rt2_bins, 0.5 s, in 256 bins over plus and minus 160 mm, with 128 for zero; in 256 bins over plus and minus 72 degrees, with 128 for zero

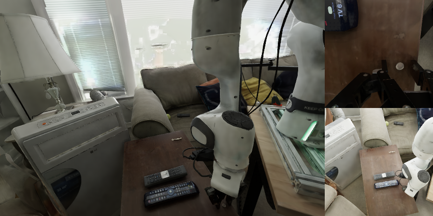R 242 262 15, 0 0 -100, -81 -59 0, 36. Camera 289 581 529, 40 -81 -42, -91 -40 -8

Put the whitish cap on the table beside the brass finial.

0 128 128 123 128 128 128 147
